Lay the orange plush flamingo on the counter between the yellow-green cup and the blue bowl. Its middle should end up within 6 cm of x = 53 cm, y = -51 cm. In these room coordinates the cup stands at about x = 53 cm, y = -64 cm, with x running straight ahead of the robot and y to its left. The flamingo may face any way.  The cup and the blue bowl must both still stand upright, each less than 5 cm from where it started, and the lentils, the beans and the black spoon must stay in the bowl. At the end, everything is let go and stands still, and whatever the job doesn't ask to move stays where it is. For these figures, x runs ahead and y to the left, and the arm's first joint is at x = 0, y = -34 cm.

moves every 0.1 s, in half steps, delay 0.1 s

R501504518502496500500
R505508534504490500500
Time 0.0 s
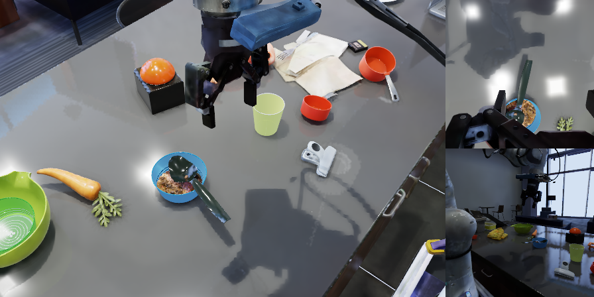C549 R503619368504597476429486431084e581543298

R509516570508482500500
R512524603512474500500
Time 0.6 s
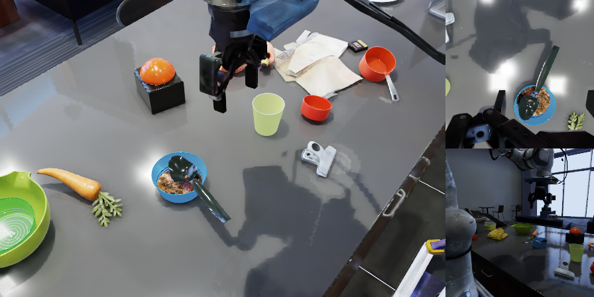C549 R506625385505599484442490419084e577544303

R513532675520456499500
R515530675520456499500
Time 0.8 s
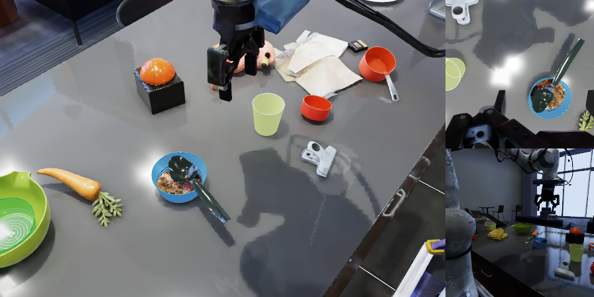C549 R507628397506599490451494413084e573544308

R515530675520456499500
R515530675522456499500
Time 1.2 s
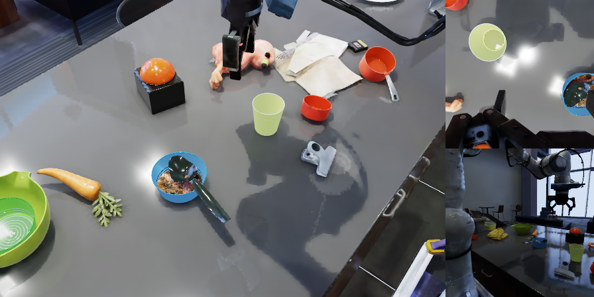C549 R509633420505600501471502404084e566547317

R517532673522456497500
R515532675520456497500
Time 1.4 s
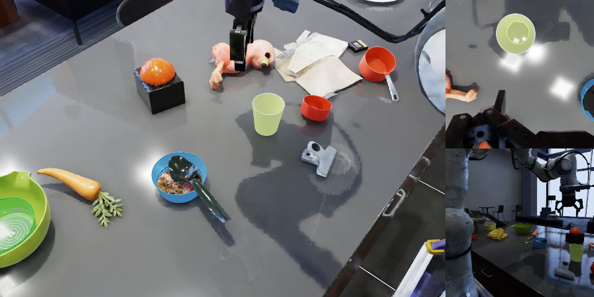C549 R511636432504600506481507402084e563550322

R513536675520456499500
R509538673520456501500
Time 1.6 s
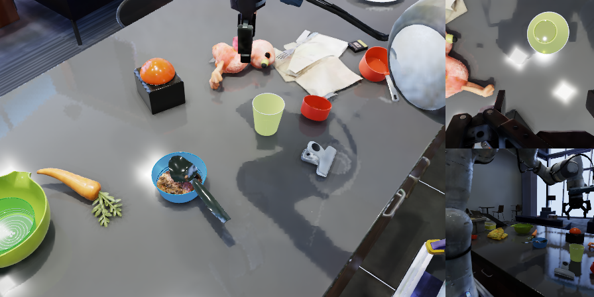C549 R513639443504599512492512401084e560552328

R505544670520456503500
R501546668518456505500
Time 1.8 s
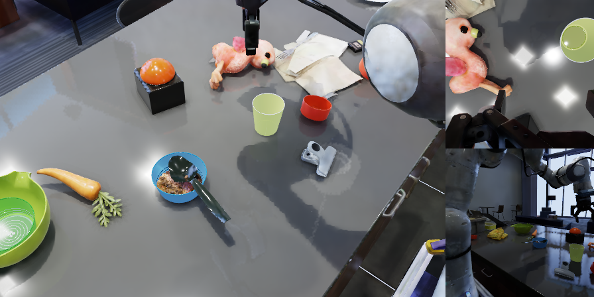C549 R515642455503598518503518402084e557556334

R497552666518456505500
R495556666518456505500
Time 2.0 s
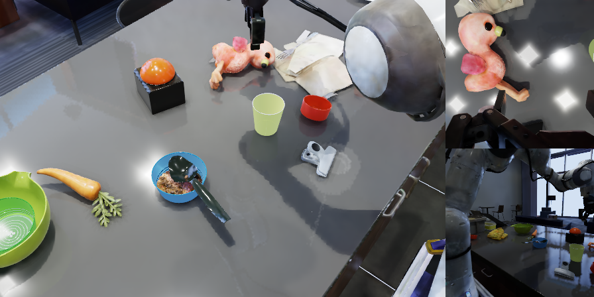C549 R516646466501597522514522403084e555561340

R492558654518460505500
R488560642516462507500
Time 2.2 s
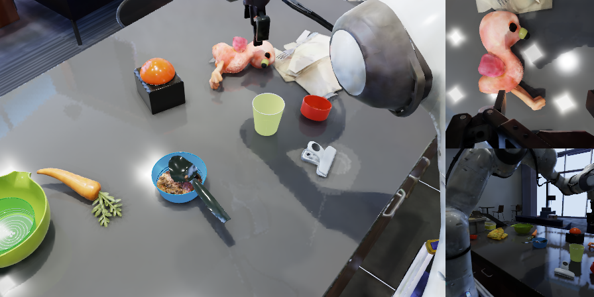C549 R518650477498596526524526407084e554566347

R485556613512474506500
R482550593508482506500
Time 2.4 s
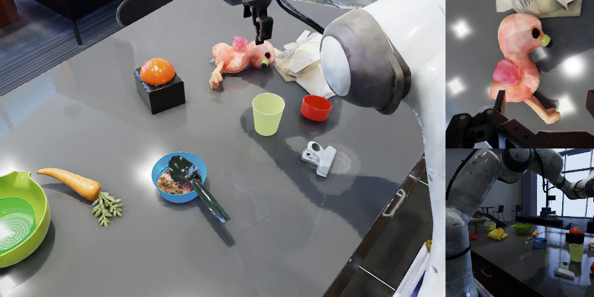C549 R518656486496596529532529410084e554573353

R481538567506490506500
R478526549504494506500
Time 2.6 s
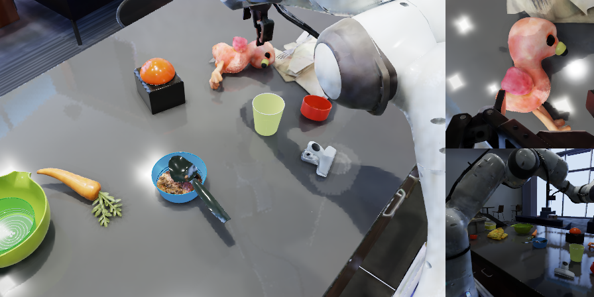C549 R518660491495595530535530411084e554578358

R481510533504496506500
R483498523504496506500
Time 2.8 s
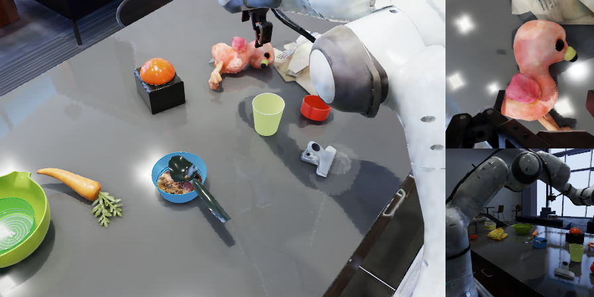C549 R518663494495595531536530412084e554582360

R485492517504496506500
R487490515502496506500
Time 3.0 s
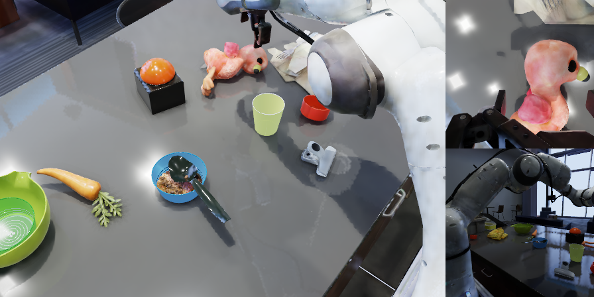C549 R517664495495595531536531412084e553583361

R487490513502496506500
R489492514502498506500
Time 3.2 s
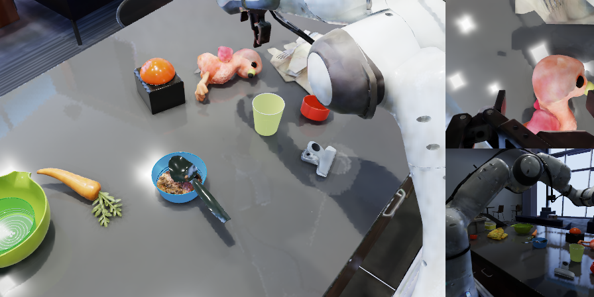C549 R517663495494595531537531412084e553583361

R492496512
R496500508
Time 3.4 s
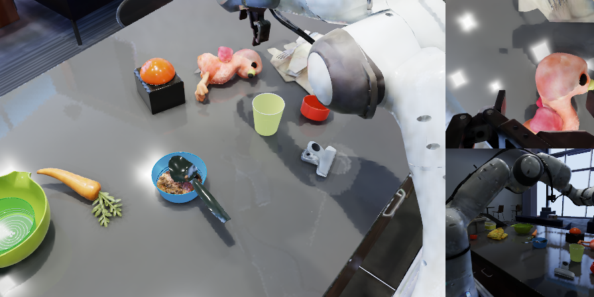C549 R516663496493595532537532413084e553583361

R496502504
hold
